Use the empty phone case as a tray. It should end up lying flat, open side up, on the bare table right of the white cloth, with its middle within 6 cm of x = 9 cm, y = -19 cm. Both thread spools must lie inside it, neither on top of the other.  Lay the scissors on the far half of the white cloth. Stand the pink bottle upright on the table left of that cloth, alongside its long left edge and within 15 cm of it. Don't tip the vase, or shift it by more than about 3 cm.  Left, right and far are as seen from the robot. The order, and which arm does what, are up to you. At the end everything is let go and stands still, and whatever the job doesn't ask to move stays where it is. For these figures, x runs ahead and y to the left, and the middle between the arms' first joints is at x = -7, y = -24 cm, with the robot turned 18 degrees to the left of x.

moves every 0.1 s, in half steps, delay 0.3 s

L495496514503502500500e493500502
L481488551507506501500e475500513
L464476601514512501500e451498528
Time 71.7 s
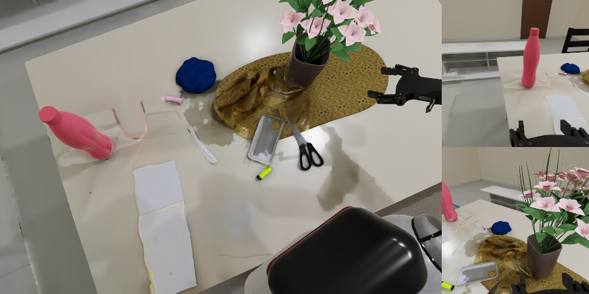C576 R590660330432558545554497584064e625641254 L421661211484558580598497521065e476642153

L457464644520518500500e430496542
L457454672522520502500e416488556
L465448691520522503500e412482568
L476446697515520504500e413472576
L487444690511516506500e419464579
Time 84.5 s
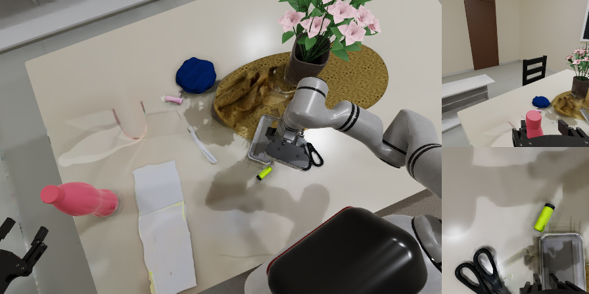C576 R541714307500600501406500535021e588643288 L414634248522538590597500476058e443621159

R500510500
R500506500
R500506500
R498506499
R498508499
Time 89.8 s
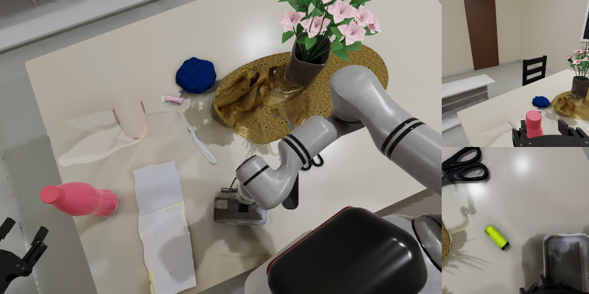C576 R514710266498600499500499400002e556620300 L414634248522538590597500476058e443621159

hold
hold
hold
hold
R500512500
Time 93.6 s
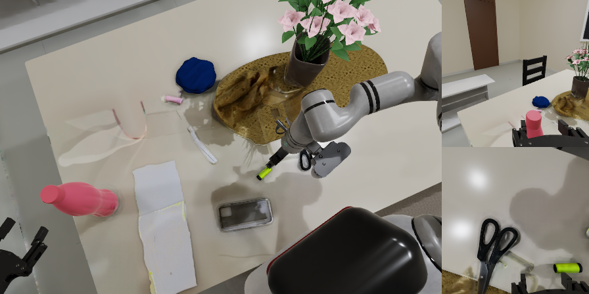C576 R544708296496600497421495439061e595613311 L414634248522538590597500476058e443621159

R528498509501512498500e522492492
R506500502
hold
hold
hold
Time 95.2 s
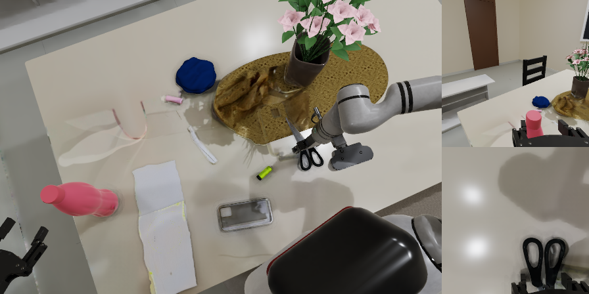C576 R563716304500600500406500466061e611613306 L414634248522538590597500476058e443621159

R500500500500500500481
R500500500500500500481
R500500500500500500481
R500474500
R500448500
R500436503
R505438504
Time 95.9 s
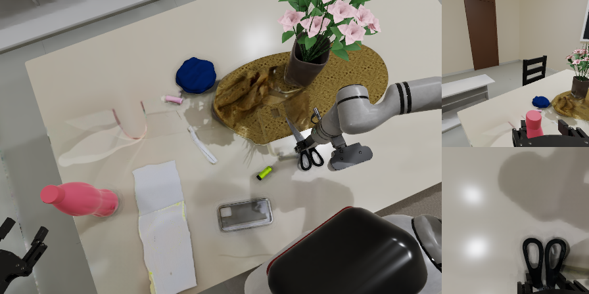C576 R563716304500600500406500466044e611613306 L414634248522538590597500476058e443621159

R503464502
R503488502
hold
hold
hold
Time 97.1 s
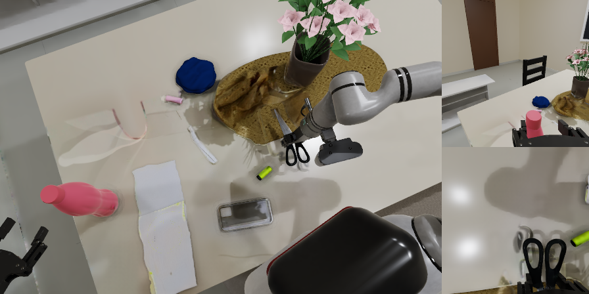C576 R545706305490600500404491475044e603609310 L414634248522538590597500476058e443621159

R267492392485514529490e340522462
R295492373485510526490e352514446
R331494369487506520490e371508435
R372498378489504514490e396504435
R412500398491502511490e426502442
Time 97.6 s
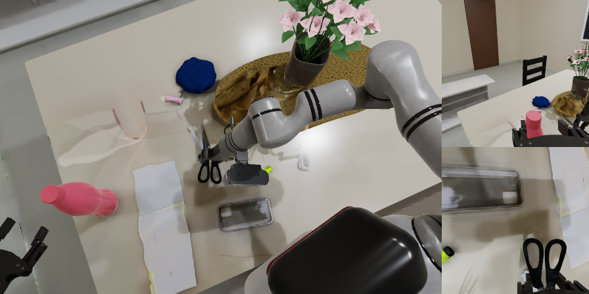C576 R481706286460592494408460499044e565616306 L414634248522538590597500476058e443621159

R452500438497500508490e457502464
R481500475e484500485
R495502496
hold
hold
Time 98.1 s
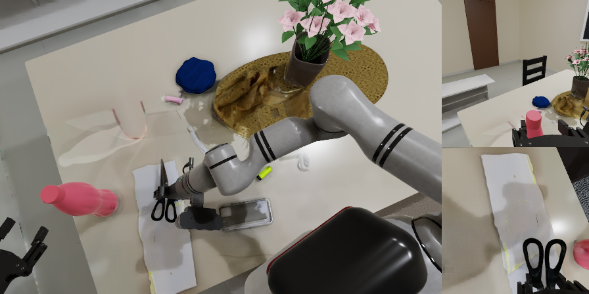C576 R462705266453588490412453504044e547617295 L414634248522538590597500476058e443621159

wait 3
R500512500
R500524500
R501528498
R501520498
R501516498
R501514498e492496497
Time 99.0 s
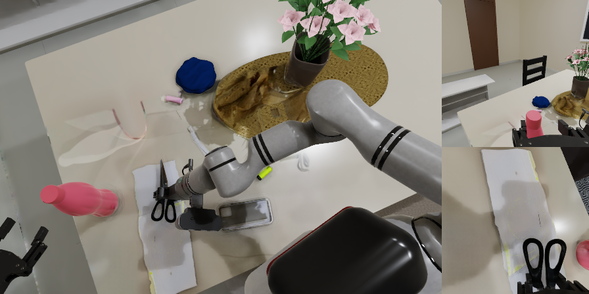C576 R461708266452587490412453504044e546618293 L414634248522538590597500476058e443621159

R501508498498500499514e492492497
R497500500500500500509
R498498503500500500506
hold
hold
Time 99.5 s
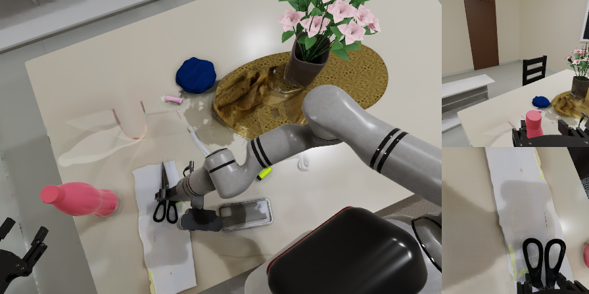C576 R461712266453588490412453504049e546619292 L414634248522538590597500476058e443621159

hold
R504480501
R510460503
R511450506502500501485
R513452510503500500485
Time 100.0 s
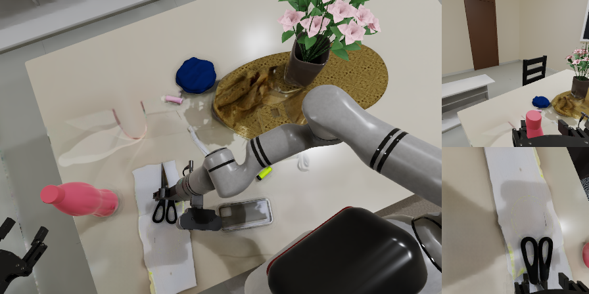C576 R462710265453588489412453504053e546618293 L414634248522538590597500476058e443621159

R507472508503498500490
R502492507
hold
hold
hold
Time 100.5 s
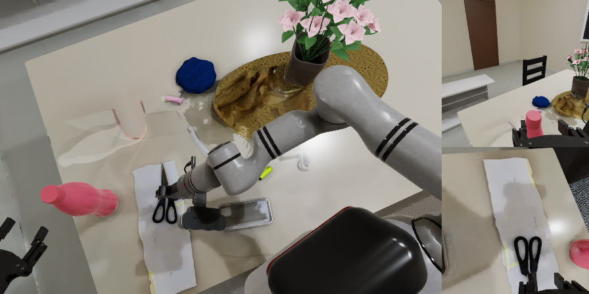C576 R463701266453587490412453504038e547613297 L414634248522538590597500476058e443621159

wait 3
R498498503497504500500e502502501
R489496511493514502500e504506501
R474490528488526506500e512514501
R462486542483538512500e518522504
R461486556479548514500e523528503
R464486573476556514500e526532502
R466488590471564515500e530536501
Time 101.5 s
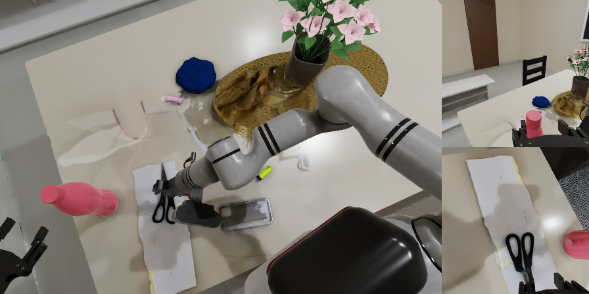C576 R460700270449586491415451519038e549615298 L414634248522538590597500476058e443621159

R476494606468566518500e534538499
R490500617466570517500e537538498
R507508625468572515500e536538495
R520514624468570515500e536538493
R535522624469568514500e536536490
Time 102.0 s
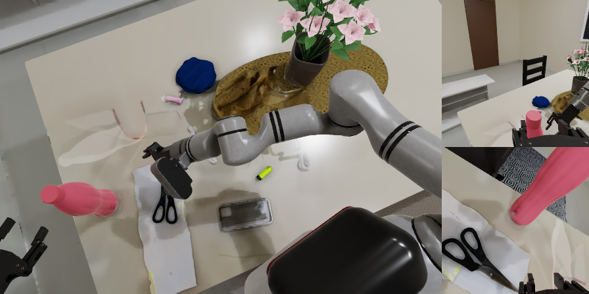C576 R452696293435576503449454572038e556623298 L414634248522538590597500476058e443621159

R548526618471564515500e534532489
R554530603475558513500e531530489
R557532590477552510500e527524488
R550528569484540508500e520520490
R539522551488530506500e516514492
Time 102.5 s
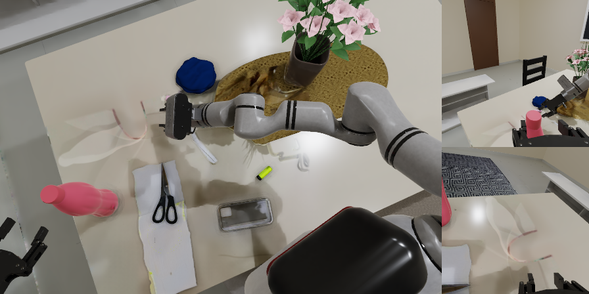C576 R460700324433571524509477597038e565632296 L414634248522538590597500476058e443621159

R524514528492518504500e509508495
R508506509498506503500e504504498
hold
hold
hold
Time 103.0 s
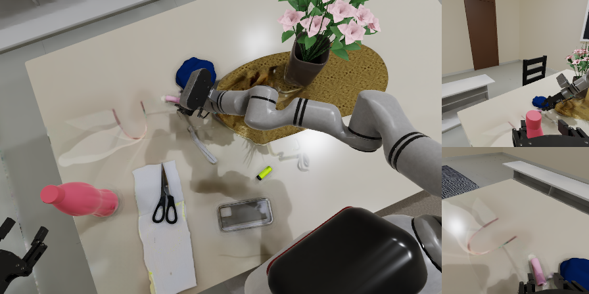C576 R469706338437570533537490592038e570636294 L414634248522538590597500476058e443621159

hold
R494504505
R489510507
R486512505
R486510502
R486510502
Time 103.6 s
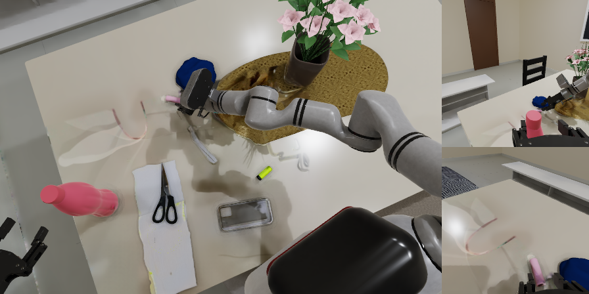C576 R469707339437570534538489592038e569635294 L414634248522538590597500476058e443621159

R487510500
R490508500
R492506501
R492506501e484486505
R490506500e482486504
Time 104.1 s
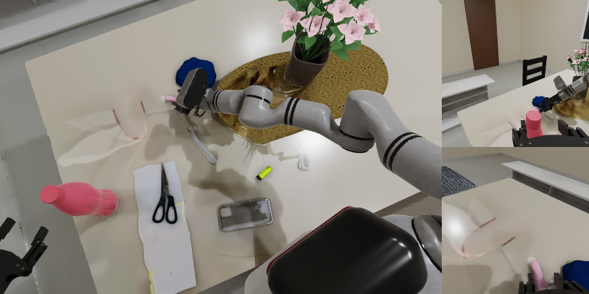C576 R467709341437570534538489592038e564634294 L414634248522538590597500476058e443621159

R491502505
R492504504
R493508499
R493506499
R491506498
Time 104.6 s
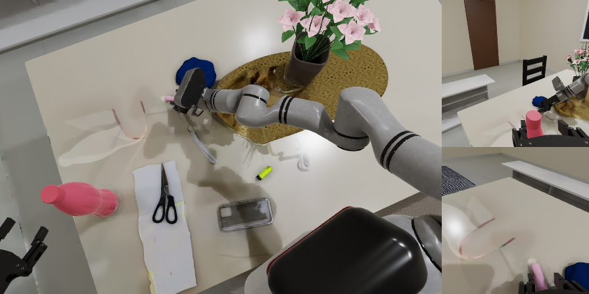C576 R465711342437570534538489592038e560631294 L414634248522538590597500476058e443621159

R490506500
R490506500
R490504500
R494502498
R497500498
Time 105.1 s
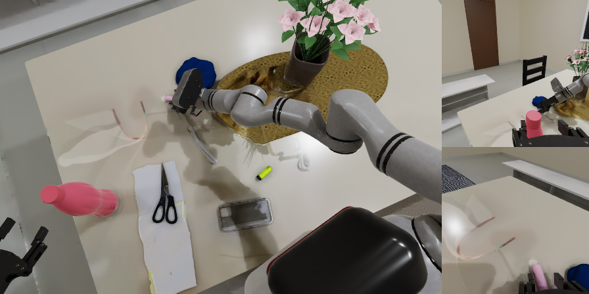C576 R463713343437570534537489592038e556630292 L414634248522538590597500476058e443621159

hold
hold
R496504499500502500490
R493506502500502500490
R494504498498500499472
R495502496497500500476
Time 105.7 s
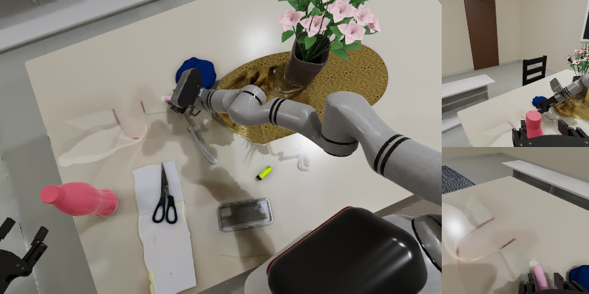C576 R463713343437570534538489592035e553630290 L414634248522538590597500476058e443621159

R497502498499500502487
R500502497499502502490
R501500498500500500490
R501502498501498498490
R511478499
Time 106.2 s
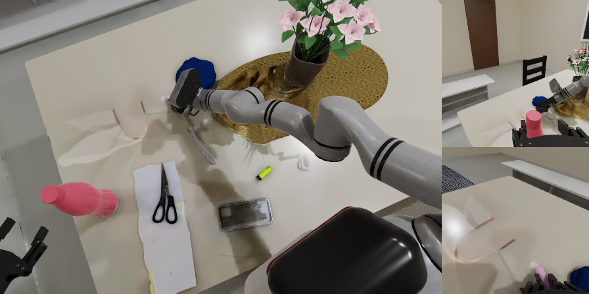C576 R462714343437570534538490592017e551629289 L414634248522538590597500476058e443621159

R515454491
R528442496505496496490e587500560
R538440507508498496490e574496548
R526466512507500498490
R512492507
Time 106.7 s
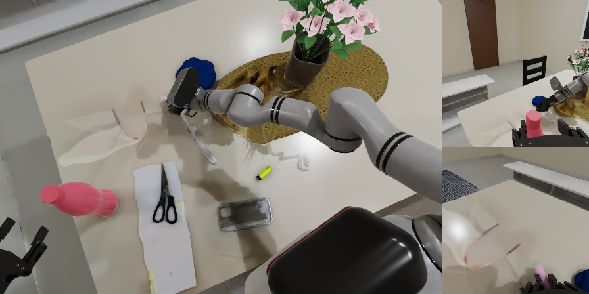C576 R461708340436570532539493592017e557629293 L414634248522538590597500476058e443621159

R506502499
hold
hold
hold
hold
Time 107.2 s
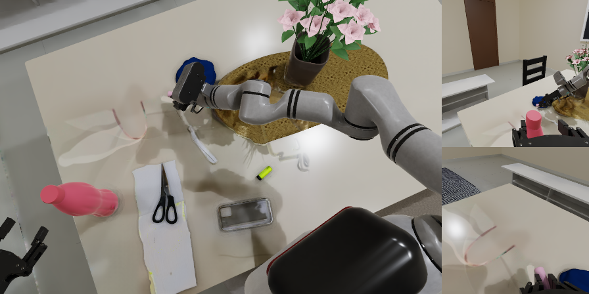C576 R465702341437570534538490592017e565629299 L414634248522538590597500476058e443621159

hold
R501502493500496497490e499498502
R499504472499488494490e502498504
R500504442499480492490e508498506
R505508412500468487490e515498507
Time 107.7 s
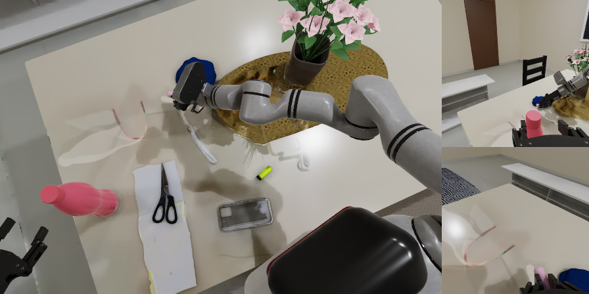C576 R466703341437570534538489592017e566629299 L414634248522538590597500476058e443621159

R516514388501458483490e518500509
R529516365498450480490e521498509
R546516346498442480490e524498508
R565514335496438479490e527498511
R584512330496434479490e525498510
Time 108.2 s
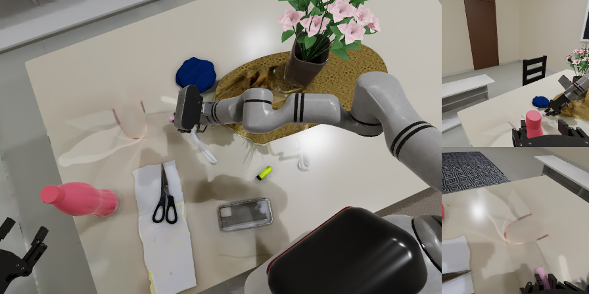C576 R468705315439579513502486599017e570629301 L414634248522538590597500476058e443621159

R597506332495432481490e525498507
R608502345494434482490e525498507
R608496364493440487490e522498507
R599492389493450489490e521498506
R579490422493462492490e515498504
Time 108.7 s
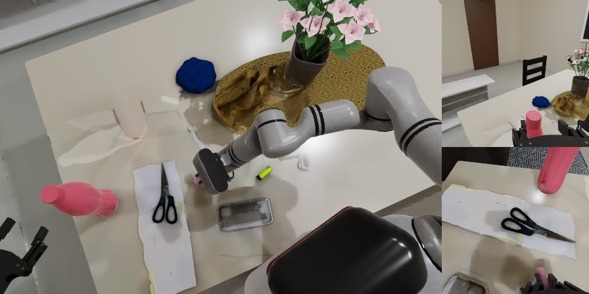C576 R487707276455587481447492585017e575628303 L414634248522538590597500476058e443621159

R547492456495478496490e509498502
R521498483497492498490e504498501
R505500496
hold
hold
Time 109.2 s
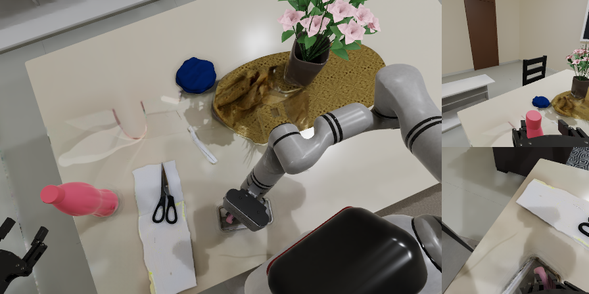C576 R507706254471588463421500561017e579628304 L414634248522538590597500476058e443621159

hold
R500512500
R500524500
R500528497
R497520498
R497514498
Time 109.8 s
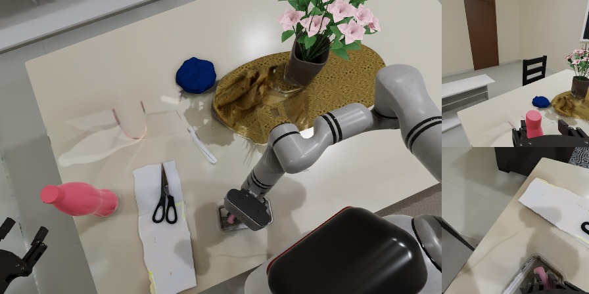C576 R507708254472588463421500561017e579628303 L414634248522538590597500476058e443621159

R497512498
R500508497500500500514
R498502499500500500513
R498500499500500500510
hold
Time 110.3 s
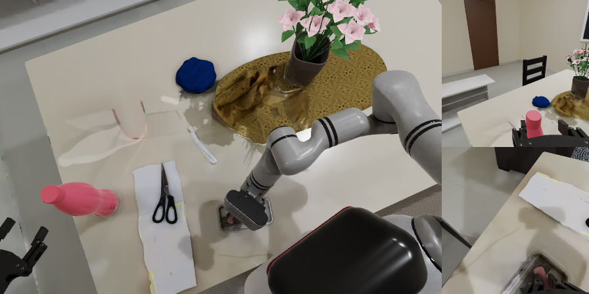C576 R507712254472588463421501561019e579630302 L414634248522538590597500476058e443621159

hold
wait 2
R502480504
R505460506
R507450511500500503509
R509452512502500501509
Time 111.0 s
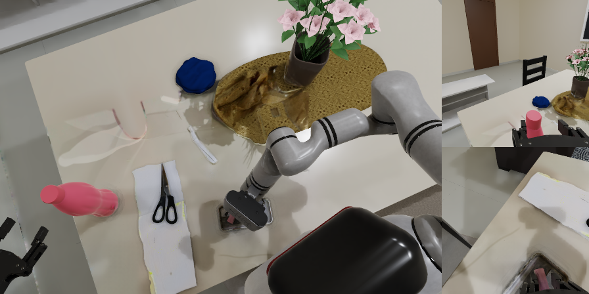C576 R507711254472588463421501561028e579629302 L414634248522538590597500476058e443621159

R505474509501500498506
R502492504
hold
hold
hold
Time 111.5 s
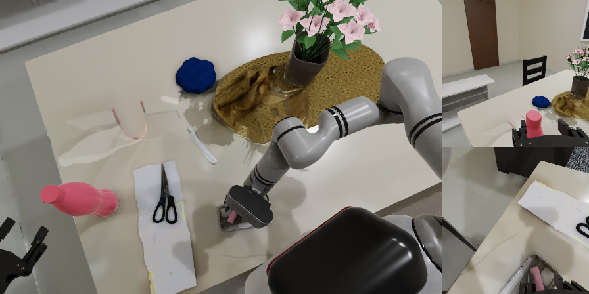C576 R508702255471588463421500561037e581625305 L414634248522538590597500476058e443621159

R509502515499504502500e520498503
R529508551495516504500e564490509
R557516593492530504500e611476510
R589522623494542501500e641460501
R610522629498546499500e644450488
R612518610501538498500e623446479
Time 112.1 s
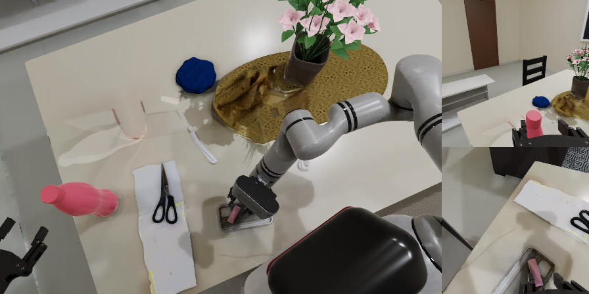C576 R513703265465586463427500568037e592622306 L414634248522538590597500476058e443621159

R582512571504526498500e578460482
R538506532502514497500e533482490
R508500506
hold
hold
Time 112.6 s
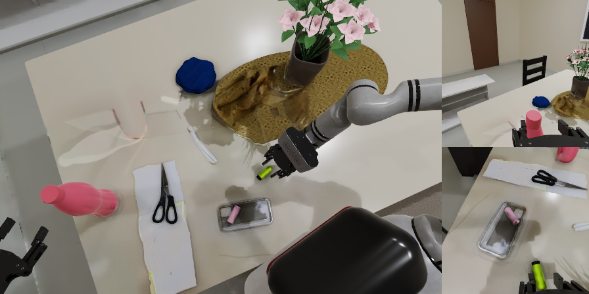C576 R533707286458587474447500585037e616614304 L414634248522538590597500476058e443621159

hold
R497506498500500500506
R494512495500500500507
R492514494
R491512495
R492510497
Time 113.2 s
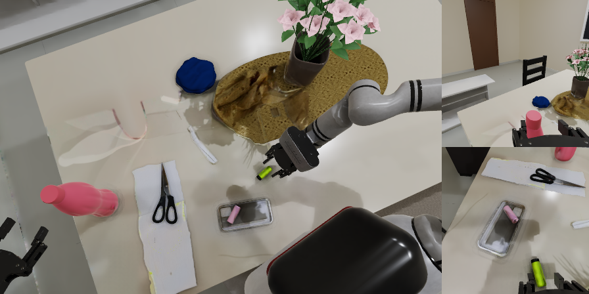C576 R534708286458587474448500585042e616614303 L414634248522538590597500476058e443621159

R493508499
R493508499
R494508498
R492508497
R494508498499502502500
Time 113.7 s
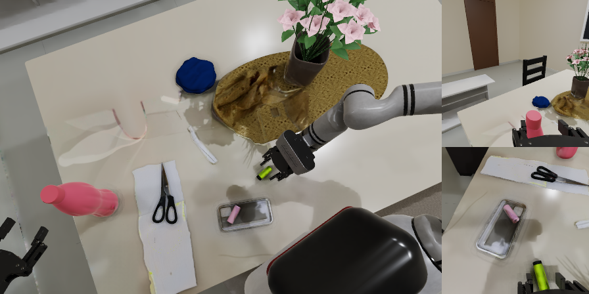C576 R532710286458587474448500585043e615616303 L414634248522538590597500476058e443621159

R494508498
R495510496
R492508497
R494508498
R493508499
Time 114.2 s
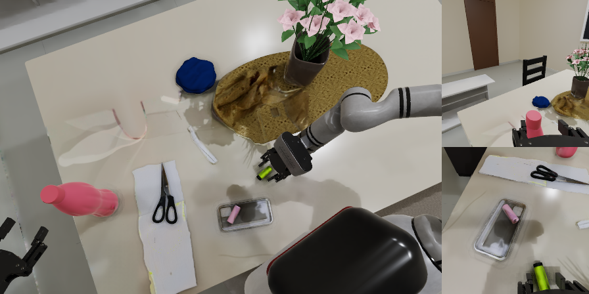C576 R531712285457587474449500586043e614618303 L414634248522538590597500476058e443621159

R494508498
R496504499
hold
hold
hold
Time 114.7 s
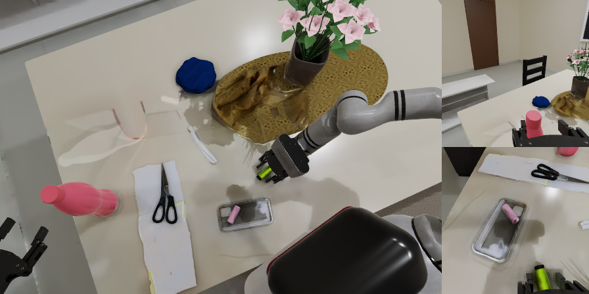C576 R530714284457586474449500586043e613620302 L414634248522538590597500476058e443621159

R496504499500502500489
R494508498500502500489
R496506499500500500467
R497502500500500500472
R498500499500500500484
R501500498500500500489
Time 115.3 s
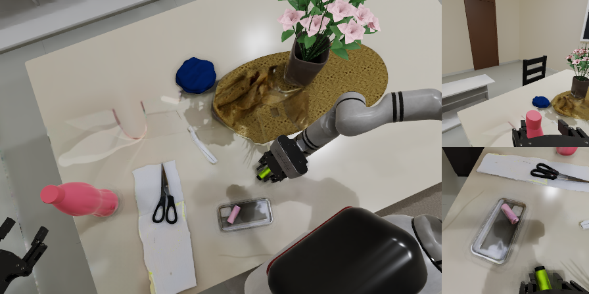C576 R530715284457586474449500586028e613620302 L414634248522538590597500476058e443621159

R500498500500500500489
R500498500500500500489
R503482502
R508466503
R509460507
R512460507
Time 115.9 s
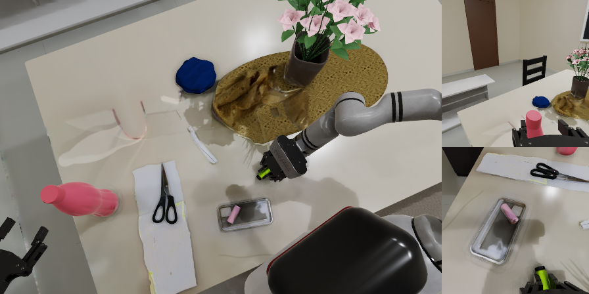C576 R530714284457586474449500586018e613620302 L414634248522538590597500476058e443621159

R508476506
R505494504
hold
hold
hold
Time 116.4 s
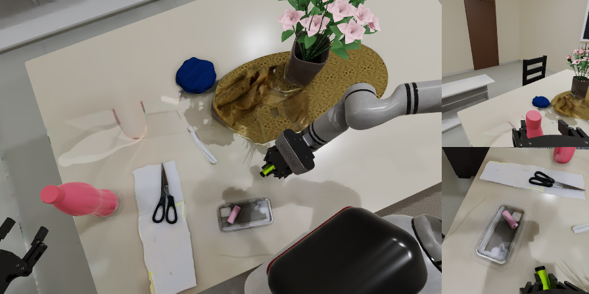C576 R531707285457586474449500586018e614615304 L414634248522538590597500476058e443621159

R488500483500492500490e485506506
R461502439499470502490e446518517
R438504391498446503490e402530525
R438502365499434502490e373532523
R457502370500436500490e376524513
R478502412502454501490e414514504
R491500463502480501490e463506499
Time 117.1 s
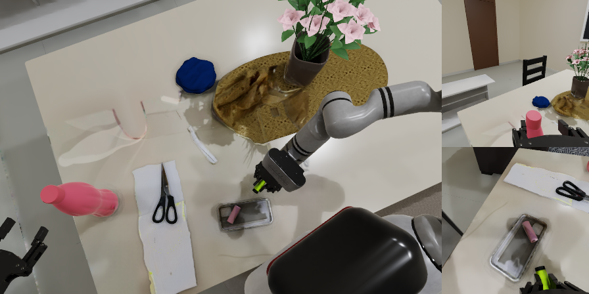C576 R524708270465586464429501570018e603618307 L414634248522538590597500476058e443621159

R499500492
R500502500
hold
hold
hold
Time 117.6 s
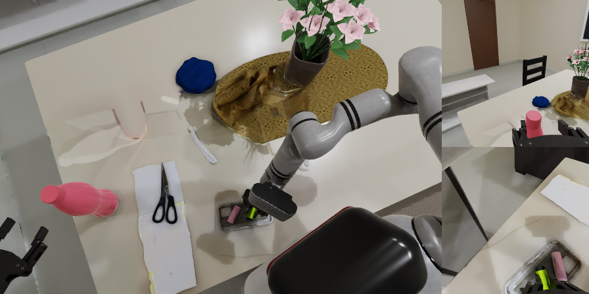C576 R520708256475586456413500549018e588621308 L414634248522538590597500476058e443621159

hold
R500512500
R500524500
R501530498
R498520499
R497512498
R497510498
R500508497500500500514
